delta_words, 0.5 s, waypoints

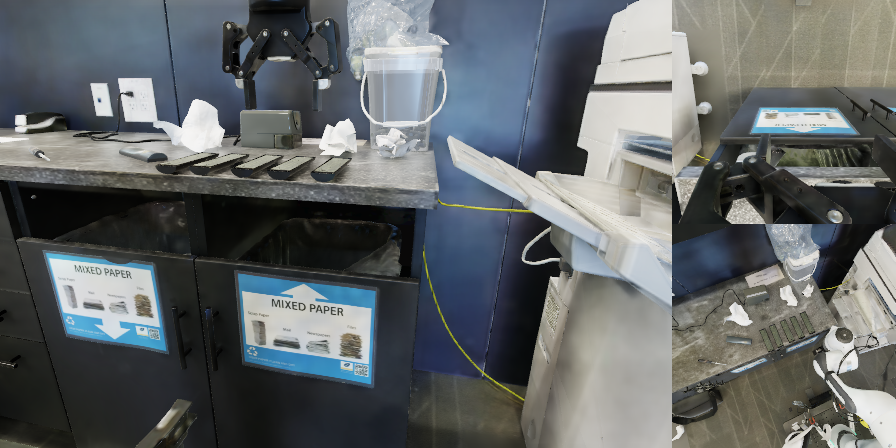R -68 25 517, 0 100 -1, -97 0 23, 88. Camera 149, 0 33 94, 100 -1 0

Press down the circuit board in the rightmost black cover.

done
